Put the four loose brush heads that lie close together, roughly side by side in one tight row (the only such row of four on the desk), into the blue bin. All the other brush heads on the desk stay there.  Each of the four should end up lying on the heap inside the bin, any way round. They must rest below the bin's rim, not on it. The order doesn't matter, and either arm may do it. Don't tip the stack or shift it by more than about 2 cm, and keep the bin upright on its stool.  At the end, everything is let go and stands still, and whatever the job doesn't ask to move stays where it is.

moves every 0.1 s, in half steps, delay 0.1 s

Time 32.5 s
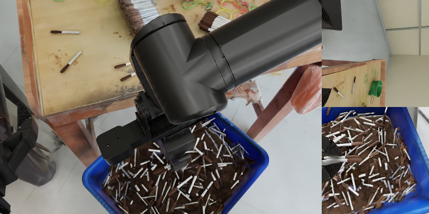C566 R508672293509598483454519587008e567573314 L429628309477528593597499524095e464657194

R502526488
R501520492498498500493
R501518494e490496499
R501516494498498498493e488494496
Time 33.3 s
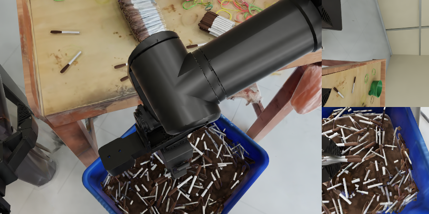C566 R509678291511598481452522585008e565575313 L429628309477528593597499524095e464657194

R501508496498498500513
R502506500500500500510
hold
hold
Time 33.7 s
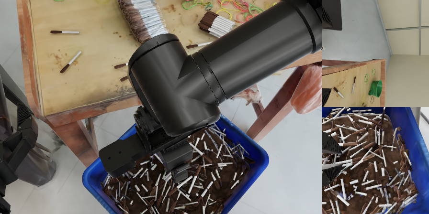C566 R509678290511598481452522585019e565576313 L429628309477528593597499524095e464657194

hold
hold
R501484504
R501466508502502500500
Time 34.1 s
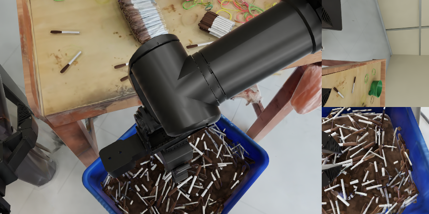C566 R509678290511597480452523585019e566574313 L429628309477528593597499524095e464657194

R497438524506504503511
R493418535509506505511
R492404555511508506517
R492402568509508505512
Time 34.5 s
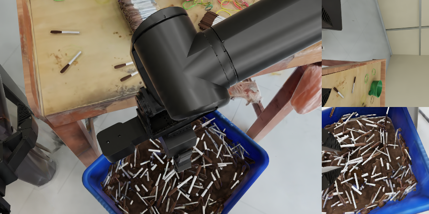C566 R509663297509598484455518588031e569566313 L429628309477528593597499524095e464657194

R491412586511508506516
R492422598511508506511
R497446589510508503507
R499464577508506503500
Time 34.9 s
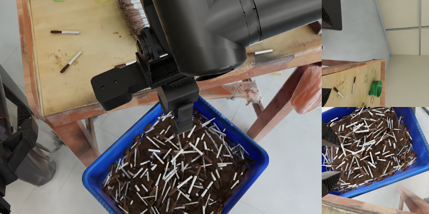C566 R507648314504599491459510591045e574555311 L429628309477528593597499524095e464657194

R498474568506506501500
R499480550506506501500
R496488552506504503500
R497492564506504503500
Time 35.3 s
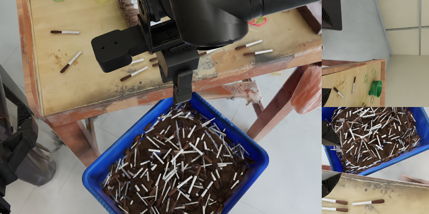C566 R507644326503600494462507592045e575553310 L429628309477528593597499524095e464657194

R499492573506506501500
R498494552504504501500
R498498544504504503500
R498502542
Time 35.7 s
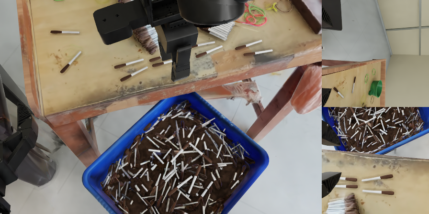C566 R506643338501600497464503593045e574553310 L429628309477528593597499524095e464657194

R501504536502504500500
R500504528e499518506
R498504524502502500500e499516506
R497504518
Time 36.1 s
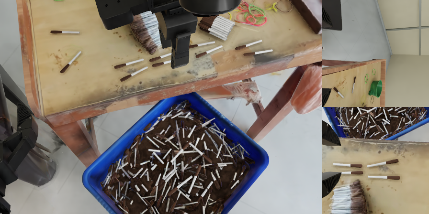C566 R506643343501600498466502594045e574555310 L429628309477528593597499524095e464657194

R498500516
R500502512502500500500
R500502512
R500502512
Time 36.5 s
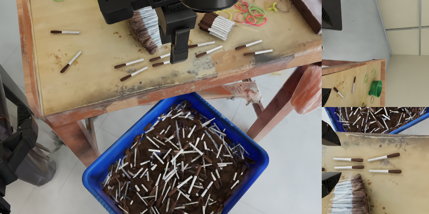C566 R506644346500600499466501594045e573556311 L429628309477528593597499524095e464657194

R500502512502502500500
R499502508
R499500504
hold
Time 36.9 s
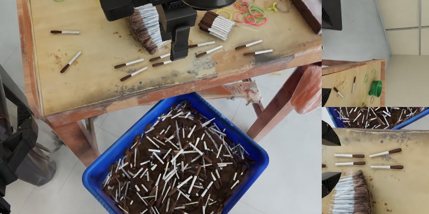C566 R506644348500600500467500594045e573557311 L429628309477528593597499524095e464657194

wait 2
R498514502500500500493
R498526502500500500493
R498534500500500500487
R500534500500500500490
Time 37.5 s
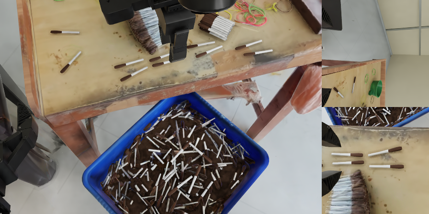C566 R506647349500600500467500595040e573558311 L429628309477528593597499524095e464657194

R500526498500500500493
R500518500
R500510500
R500508500
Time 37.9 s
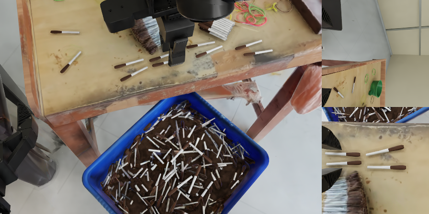C566 R506652349500600500467500595032e572561312 L429628309477528593597499524095e464657194

R500504500500500500492
R500504500500500500492
R498502500500500500480
R498502500500500500484
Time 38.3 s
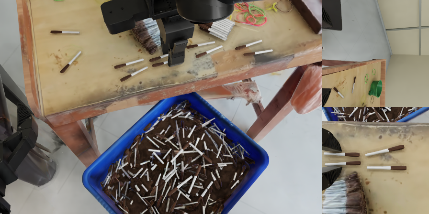C566 R506653349500600500467500595022e572561312 L429628309477528593597499524095e464657194

R500502500500500500478
R502502500500500500485
R502502500500500500492
R502502500500500500492
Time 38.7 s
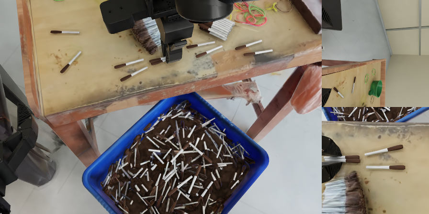C566 R505652349500600500467500595008e572561312 L429628309477528593597499524095e464657194

R502496500500500500492
R502492500
R502478498e506498501
R500466498e506492499
R493462491
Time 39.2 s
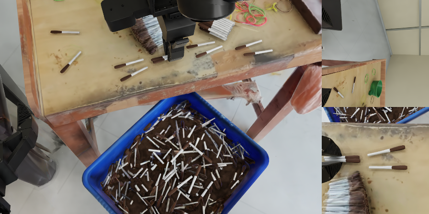C566 R506650348500600500468500595008e573560312 L429628309477528593597499524095e464657194

R494462487
R495474491
R496488497
R498494500
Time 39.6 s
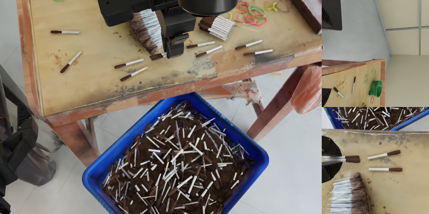C566 R506645347500600500467500595008e574558312 L429628309477528593597499524095e464657194

R498494500
R498494500
R498496500
hold
hold
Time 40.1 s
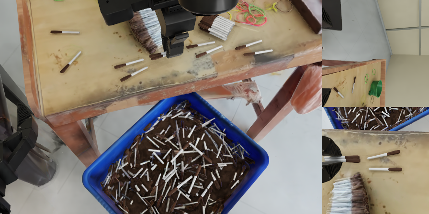C566 R506645347500600500467500595008e574558311 L429628309477528593597499524095e464657194

R501498482498498498493
R499496464
R498498443496494497493
R498502433494494497493
R500504447494496499493
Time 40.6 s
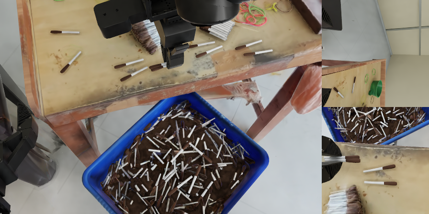C566 R506645336502600497465504594008e574557311 L429628309477528593597499524095e464657194

R500508447496494499493
R501516437494494497493
R498520429492492497493
R498526433494494497493e495526507
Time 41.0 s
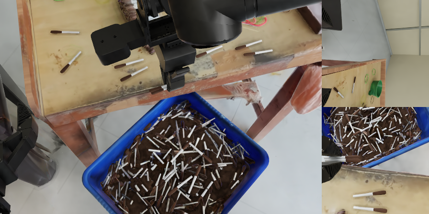C566 R506647324503600493462508592008e574558312 L429628309477528593597499524095e464657194

R500532433494494497493
R498536433492492497493
R499540439492494497493
R499546441494494497493
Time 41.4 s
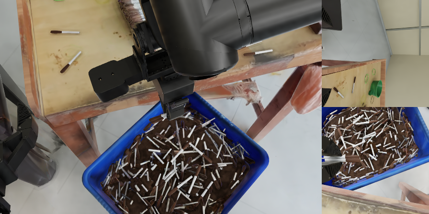C566 R506653313506599490459512590008e573563313 L429628309477528593597499524095e464657194

R501546441494494497493
R500550445492494497493e480522501
R499556451492494497493e478520501
R502554462494494497493
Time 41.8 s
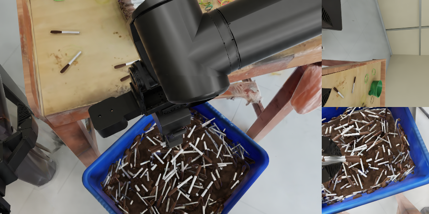C566 R506664301508599485455517588008e569570314 L429628309477528593597499524095e464657194

R502536474
R503532482496498497493
R500534484496496497493
R502534484
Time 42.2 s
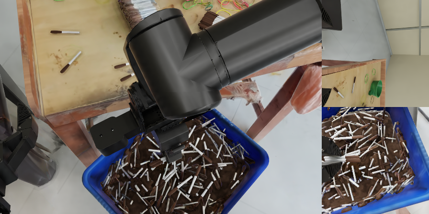C566 R506670297509598483454520586008e567573314 L429628309477528593597499524095e464657194

R502528486
R502524488498498498493e488500498
R501518492e488494496
R502514500
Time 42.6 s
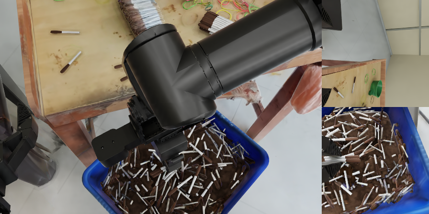C566 R506675294511598481452521585008e565576313 L429628309477528593597499524095e464657194

R501512496498500500493
R501514494
R501514496
R501510496
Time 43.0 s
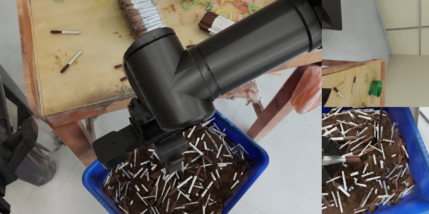C566 R506677293511598481452522585008e564576313 L429628309477528593597499524095e464657194

R500508498500498500514
R500508498500498500513
R502506498500500498510
R500504498
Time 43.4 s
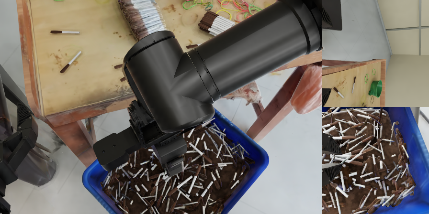C566 R506678293511598481452522585017e564577313 L429628309477528593597499524095e464657194

hold
hold
hold
R500492502500500500509
R497484504500500500509
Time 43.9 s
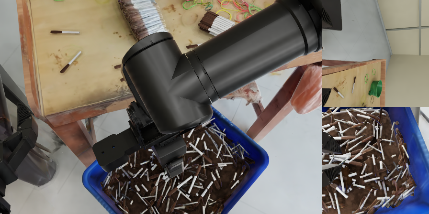C566 R506678293511597481452522585021e563576313 L429628309477528593597499524095e464657194

R493460507500500500529
R487442508500500500525
R475426508502500502540
R469422506500498502529
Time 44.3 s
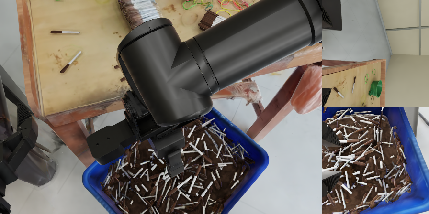C566 R504670294512597480452523585048e563571312 L429628309477528593597499524095e464657194

R459422502500498502540
R454426499502500500529
R454440493502500500520
R459452492502500502508
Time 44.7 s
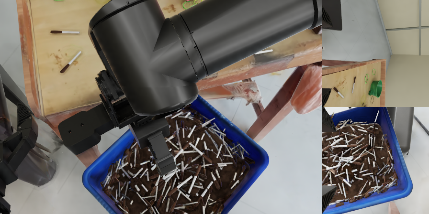C566 R497655293512597480452523584089e558563310 L429628309477528593597499524095e464657194

R479474495
R492490499
hold
hold
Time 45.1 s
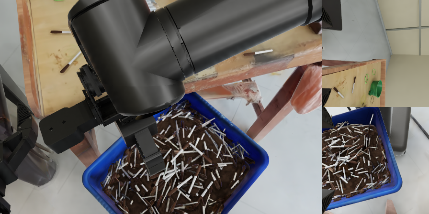C566 R493650292511597480451523584095e555560308 L429628309477528593597499524095e464657194

hold
hold
hold
hold
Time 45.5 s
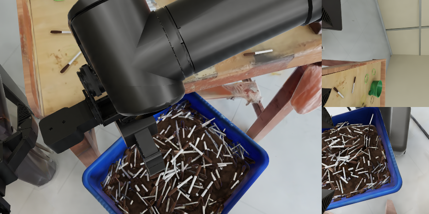C566 R493650292511597480452523584095e555560308 L429628309477528593597499524095e464657194

hold
hold
hold
hold
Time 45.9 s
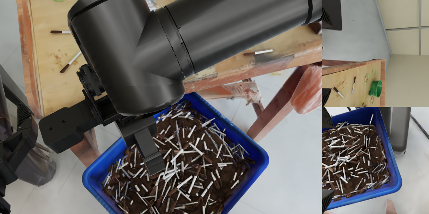C566 R493650292511597480452523585095e555560308 L429628309477528593597499524095e464657194

hold
hold
hold
hold
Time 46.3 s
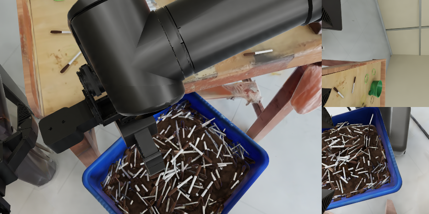C566 R493650292511597480452523585095e555560308 L429628309477528593597499524095e464657194

done
